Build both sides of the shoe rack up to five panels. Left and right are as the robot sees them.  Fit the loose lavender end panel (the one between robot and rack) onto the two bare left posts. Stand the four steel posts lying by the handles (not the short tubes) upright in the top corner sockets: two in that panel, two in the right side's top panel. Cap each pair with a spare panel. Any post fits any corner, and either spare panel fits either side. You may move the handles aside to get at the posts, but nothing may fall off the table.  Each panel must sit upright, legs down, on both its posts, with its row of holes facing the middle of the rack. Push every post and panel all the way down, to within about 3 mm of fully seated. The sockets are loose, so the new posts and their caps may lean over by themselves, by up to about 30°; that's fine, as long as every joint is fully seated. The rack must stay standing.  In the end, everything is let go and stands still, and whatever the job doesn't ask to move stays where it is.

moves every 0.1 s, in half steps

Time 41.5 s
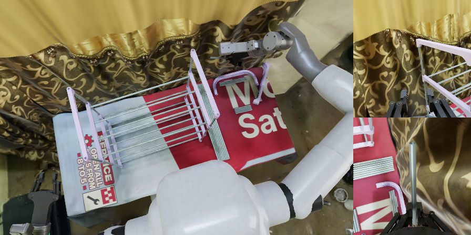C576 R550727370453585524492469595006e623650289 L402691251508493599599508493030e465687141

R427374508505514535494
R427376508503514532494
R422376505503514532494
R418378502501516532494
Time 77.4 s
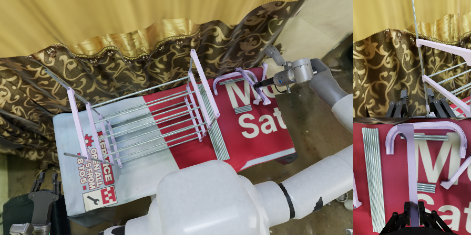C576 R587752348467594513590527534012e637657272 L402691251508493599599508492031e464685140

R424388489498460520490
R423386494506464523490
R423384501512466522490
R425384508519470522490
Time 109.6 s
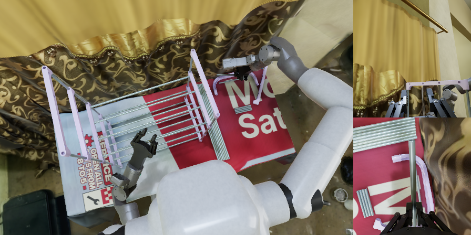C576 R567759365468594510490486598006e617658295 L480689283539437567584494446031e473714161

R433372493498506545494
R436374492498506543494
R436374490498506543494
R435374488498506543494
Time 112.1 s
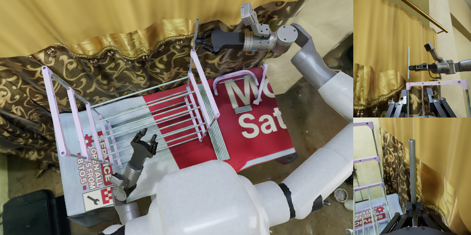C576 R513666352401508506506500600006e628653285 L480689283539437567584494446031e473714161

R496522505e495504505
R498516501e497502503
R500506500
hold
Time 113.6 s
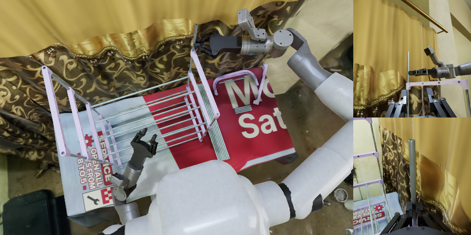C576 R513672352401508506506500600006e627655285 L480689283539437567584494446031e473714161

R499512502
R500508500
R500506500
R500506500
R500506500
R500506500
R500506500
R500506500
R500506500
R500506500498500499515
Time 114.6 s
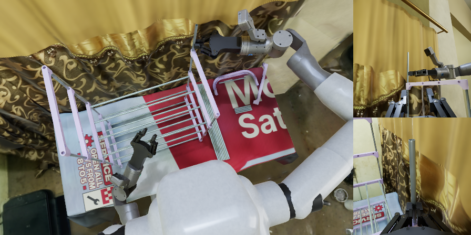C576 R513672352401508506506499600007e627655286 L480689283539437567584494446031e473714161

R500506500498500499515
R500504500500500500512
R499494502
R499494502
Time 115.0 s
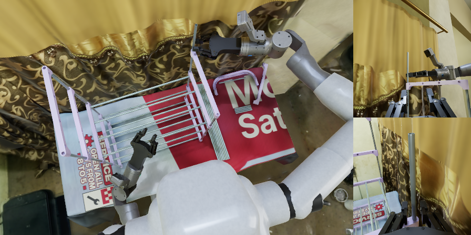C576 R513674352401509506506500600020e628655285 L480689283539437567584494446031e473714161

R500496500
R500496500
R517494499
R534492497
R549500502502500494500
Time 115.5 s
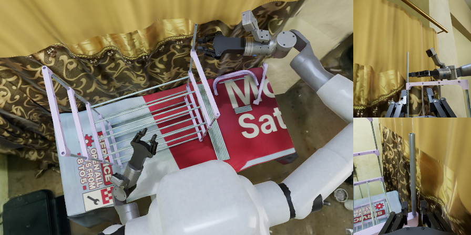C576 R517673352401509505505500600020e629655284 L480689283539437567584494446031e473714161

R555508503501500490500
R560538509504502480500
R561566513506502471500
R558594517507502460500
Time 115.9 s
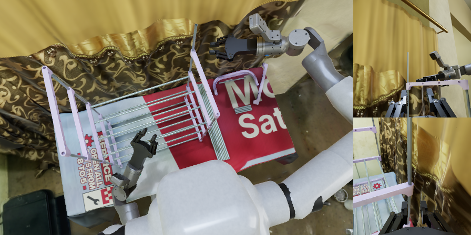C576 R529683353404526506505495600020e631654281 L480689283539437567584494446031e473714161

R556610522507502454500
R554618522507500452500
R552618521507500452500
R553620519507500452500
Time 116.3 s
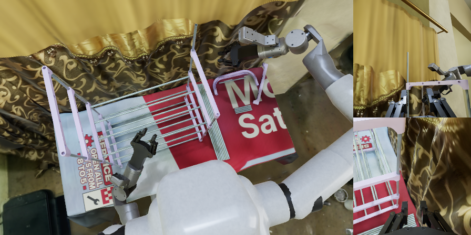C576 R540708358418557509503487599020e630653282 L480689283539437567584494446031e473714161

R553620519507500452500
R553620519507500452500
R553618519507500452500
R553620517507500452493
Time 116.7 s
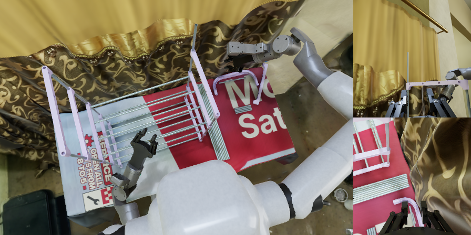C576 R551732363443581514497481598019e626653287 L480689283539437567584494446031e473714161

R553622517507500452493
R554624515507498452495
R554624515507498452500
R554624513507500452500
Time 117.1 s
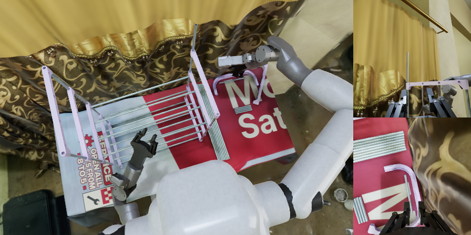C576 R563756367473594521490476597014e618656294 L480689283539437567584494446031e473714161

R556624514507498452500
R552624513507498454500
R548622514506500456500
R534612512503498468500
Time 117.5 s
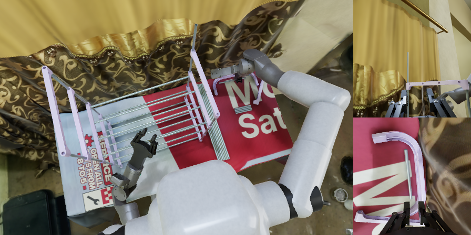C576 R572779371503597526482475595014e605665301 L480689283539437567584494446031e473714161

R523600513502498478500
R515580513502500486500
R508568509500500492500
R504546507
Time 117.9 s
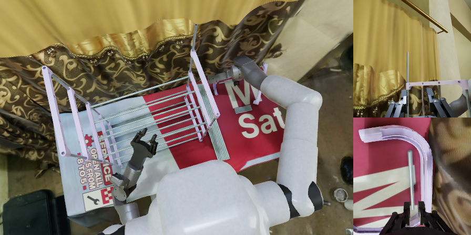C576 R574794374511596527479476595014e594675304 L480689283539437567584494446031e473714161

R501532504
R499514502
R500506500
hold
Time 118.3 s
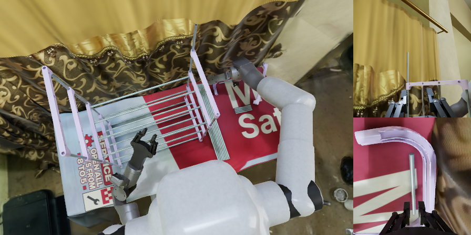C576 R575797375512596527479476595014e591678303 L480689283539437567584494446031e473714161

hold
hold
hold
R501516504
R502528509
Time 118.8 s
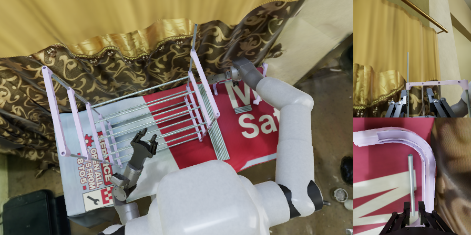C576 R574799376511596527479475595014e590680303 L480689283539437567584494446031e473714161

R505528505
R505524504502500499500
R505520504
R502518501
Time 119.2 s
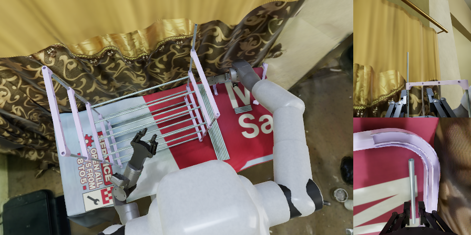C576 R575803377511595528479474594014e586684302 L480689283539437567584494446031e473714161

R503514503
R503514503
R504512501
R502508499
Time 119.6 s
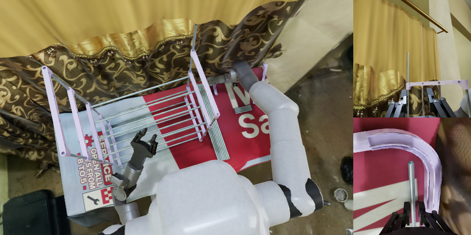C576 R575805377511595529479474594014e583688301 L480689283539437567584494446031e473714161

R502506499
R500506500
R500506500499500502495
R500506500499500502495
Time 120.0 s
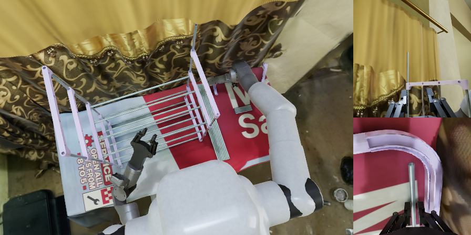C576 R575806378511595529479474594010e582689300 L480689283539437567584494446031e473714161

R502504499500500500489
R502502499500500500492
R501500498500500500495
R502500499498500499495
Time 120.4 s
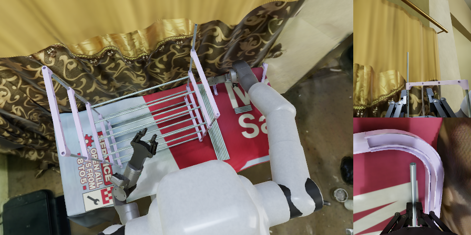C576 R575807377511595529479474594006e581690300 L480689283539437567584494446031e473714161

R502500501498500499495
R502500501
hold
hold
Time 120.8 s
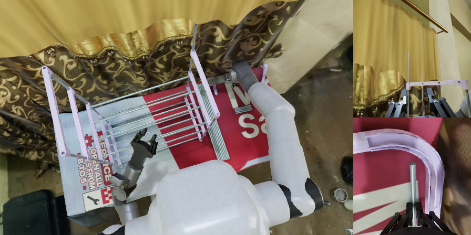C576 R575807377511595528479475594006e581690300 L480689283539437567584494446031e473714161

hold
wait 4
R498492499
R500484500
R501456504
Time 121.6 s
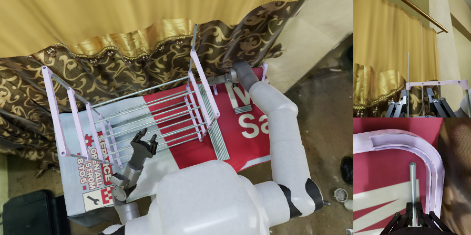C576 R575805377511596527479475595006e584686301 L480689283539437567584494446031e473714161

R501436504
R490402499498500506495
R481382488494502513495
R470370481491504523495
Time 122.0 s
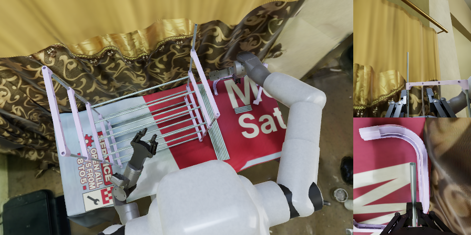C576 R573786374506597523482478596006e597670303 L480689283539437567584494446031e473714161

R462372473488506528495
R455374468485506531495
R451376467484506533495
R452376463484504533495
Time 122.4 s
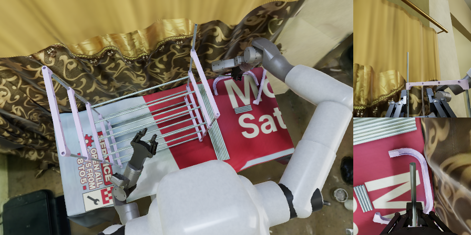C576 R565763365485598511490488599006e610657299 L480689283539437567584494446031e473714161

R454376464486504534495
R454376464488502534495
R457376463489500532495
R457376463489500530495
